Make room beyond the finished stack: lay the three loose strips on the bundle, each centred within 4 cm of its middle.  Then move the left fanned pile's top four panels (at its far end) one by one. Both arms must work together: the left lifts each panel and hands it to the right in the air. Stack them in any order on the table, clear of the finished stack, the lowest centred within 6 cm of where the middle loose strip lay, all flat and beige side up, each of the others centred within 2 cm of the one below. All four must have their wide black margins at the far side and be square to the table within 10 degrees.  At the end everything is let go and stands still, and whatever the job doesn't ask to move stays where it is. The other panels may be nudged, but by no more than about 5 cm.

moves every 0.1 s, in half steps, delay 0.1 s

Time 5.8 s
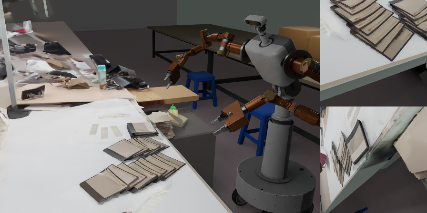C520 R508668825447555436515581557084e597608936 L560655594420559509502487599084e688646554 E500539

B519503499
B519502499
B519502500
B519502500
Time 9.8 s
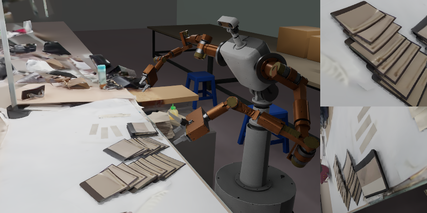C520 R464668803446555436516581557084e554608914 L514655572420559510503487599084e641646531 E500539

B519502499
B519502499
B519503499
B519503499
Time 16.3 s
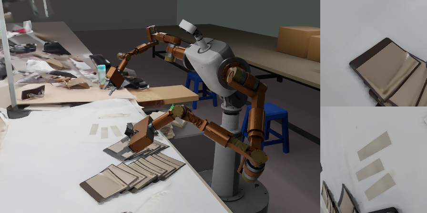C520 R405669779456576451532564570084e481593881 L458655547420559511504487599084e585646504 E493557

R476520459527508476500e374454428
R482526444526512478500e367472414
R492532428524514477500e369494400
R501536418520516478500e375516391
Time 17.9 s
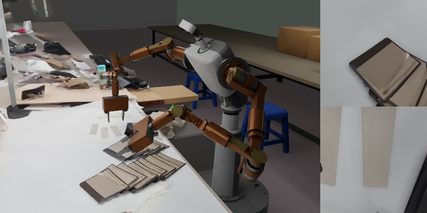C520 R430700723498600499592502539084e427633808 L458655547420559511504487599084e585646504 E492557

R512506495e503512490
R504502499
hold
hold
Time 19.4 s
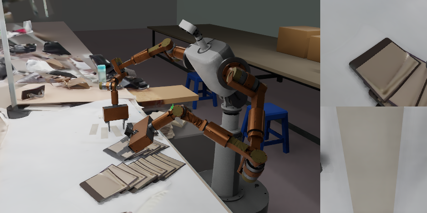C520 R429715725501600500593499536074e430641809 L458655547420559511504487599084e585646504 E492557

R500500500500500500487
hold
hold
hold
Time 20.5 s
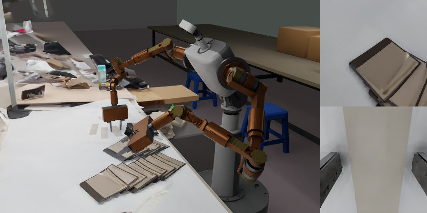C520 R428716725501600500593500536052e430642809 L458655547420559511504487599084e585646504 E492557

Re507516498
hold
hold
hold
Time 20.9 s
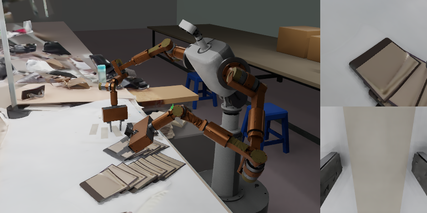C520 R428716725501600500593500536052e431643809 L458655547420559511504487599084e585646504 E492557

R500502500
R500504500
R501504498500500500460
R500502500500500500460
R500500500500500500460
R500500500500500500460
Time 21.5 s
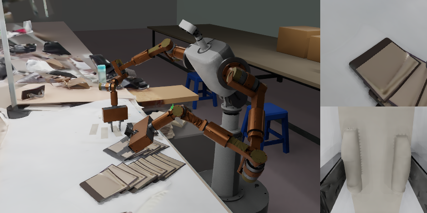C520 R428717725501600500593500536040e431644809 L458655547420559511504487599084e585646504 E492557

R500500500500500500460
R500488500
R500476500
R500470500
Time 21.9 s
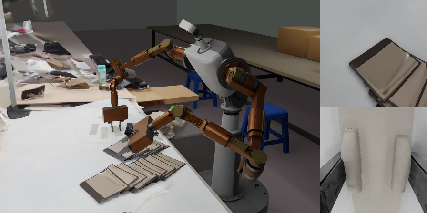C520 R429715725501600500593499536040e431643809 L458655547420559511504487599084e585646504 E492557

R498470499e499502496
R499472498e501504496
R501484498
R500482500
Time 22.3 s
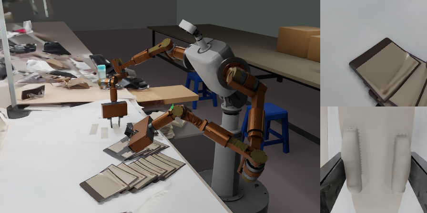C520 R428710724500600500593500536040e430642808 L458655547420559511504487599084e585646504 E492557

R500474500
R500472500
R498472499
R498476499
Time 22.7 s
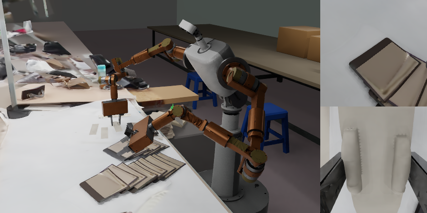C520 R428705724501600500593499536040e430641808 L458655547420559511504487599084e585646504 E492557

R500488500e503508497
Re505512497
hold
hold
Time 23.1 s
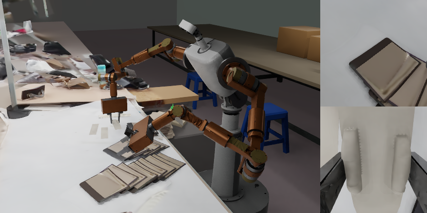C520 R427702724500600499593500536040e430641808 L458655547420559511504487599084e585646504 E492557

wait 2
R497498503500496500490e499498504
R493498519500486500490e499488520
R488496540500476500490e498474541
R483492558501468502490e499462560
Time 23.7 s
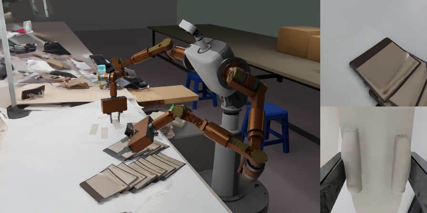C520 R427702727500600499590500543040e430639811 L458655547420559511504487599084e585646504 E492557

R484490568501464502490e503454569
R484488576500460500490e507444578
R486484579500458500490e511442577
R490482578502458501490e514440574
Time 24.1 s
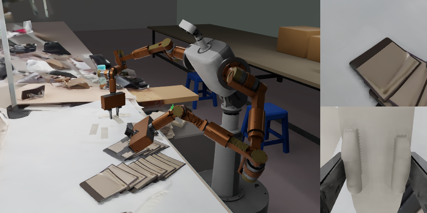C520 R424699741500600499573501568040e430629825 L458655547420559511504487599084e585646504 E492557

R495484573502462501490e516442566
R498484562501468498490e518450558
R498486547501476498490e516460543
R499492529500488500490e510476525
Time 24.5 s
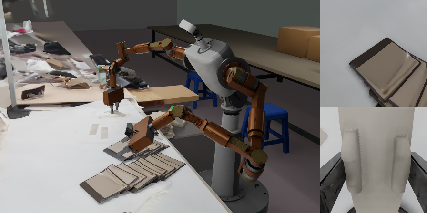C520 R423696755500600500552500585040e433619838 L458655547420559511504487599084e585646504 E493557

R499496512e505490512
hold
hold
hold
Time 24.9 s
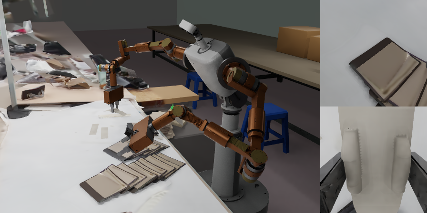C520 R423696758500600500549500587040e435616841 L458655547420559511504487599084e585646504 E493557

hold
R501502502500496500490e501498502
R499508512500492500490e506494510
R496512524501486498490e510488519
R495518534501478498490e514480526
R493522544499474498490e518474534
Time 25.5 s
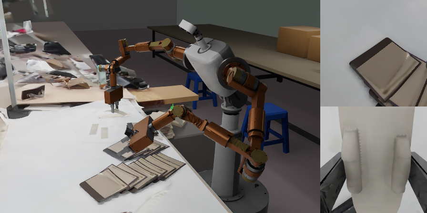C520 R422697761501600500541500591040e436614843 L458655547420559511504487599084e585646504 E493557

R493522552498470499490e521470537
R493522560500468500490e523466537
R492522564500466500490e523462537
R490520563500466500490e524462533
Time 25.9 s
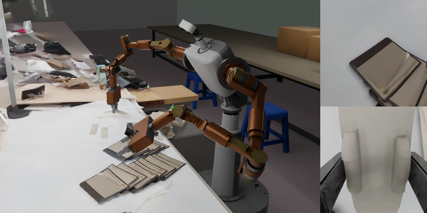C520 R421702771502600499517501599040e440607851 L458655547420559511504487599084e585646504 E493557

R491518566502468501490e525462531
R492514562501470502490e523462529
R492510554499474502490e521464524
R494508548500478500490e518470519
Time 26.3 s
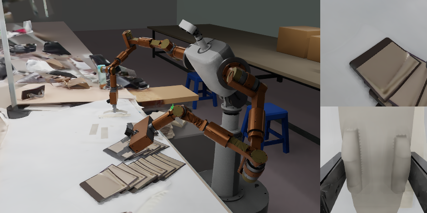C520 R419705784501600499492501600040e445599857 L458655547420559511504487599084e585646504 E493557

R494504538502484501490e513478514
R496502522501492502490e508486508
R498500508e503494503
hold
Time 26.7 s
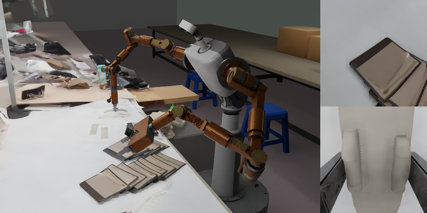C520 R418706791500600500483500599040e448595860 L458655547420559511504487599084e585646504 E493557

hold
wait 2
R500512500
R500524500
R500522500
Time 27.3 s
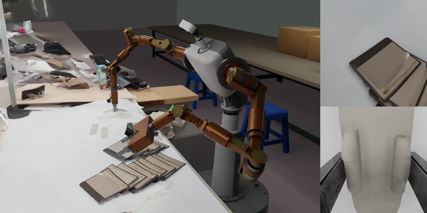C520 R418708791500600500483500599040e448595860 L458655547420559511504487599084e585646504 E493557

R500522500
R500524500
R502520501
R500508500500500500514
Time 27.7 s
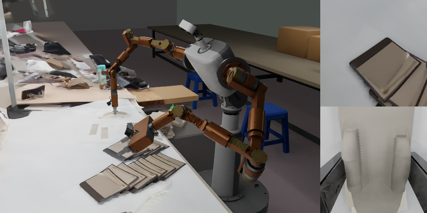C520 R418713791500600500483500598040e447598859 L458655547420559511504487599084e585646504 E493557

R500502500500500500512
R500500500500500500508
hold
hold
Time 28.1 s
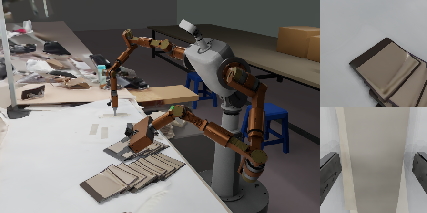C520 R418713791500600500483500598053e447598859 L458655547420559511504487599084e585646504 E493557

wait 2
R500488500
R500476500
R502472501
R500472500
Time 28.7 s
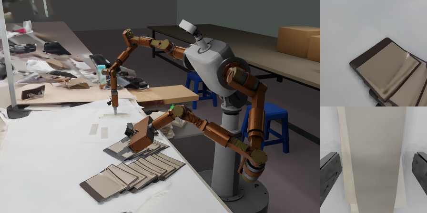C520 R418711791500600500483500598052e447597859 L458655547420559511504487599084e585646504 E493557

R500472500
R498472499
R498472499
R500478500
